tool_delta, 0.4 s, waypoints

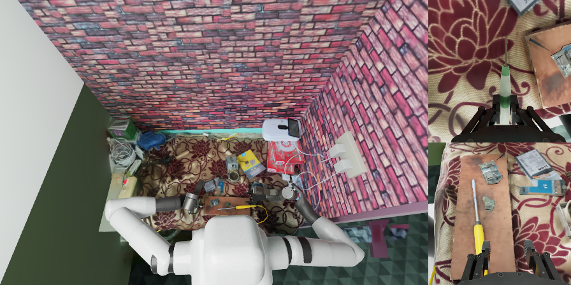R 175 1188 227, -77 63 6, 7 0 100, 43. L -127 1239 195, 3 99 10, 94 0 -34, 12. Camera 1285, -2 89 45, 100 2 0

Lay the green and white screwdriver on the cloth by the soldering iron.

R500500500500500500501 L500566491494500552488
